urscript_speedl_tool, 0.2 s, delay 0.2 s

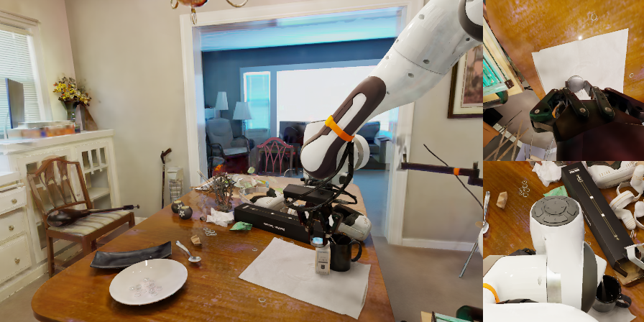R 221 396 771, 1 100 -2, -75 2 66, 42. Camera 535, 0 20 98, 100 1 0

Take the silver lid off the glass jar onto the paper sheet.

speedl(in_tool([0.040, -0.004, 0.113, 0.01, 0.01, -0.34]), a=5)
rq_move(252)
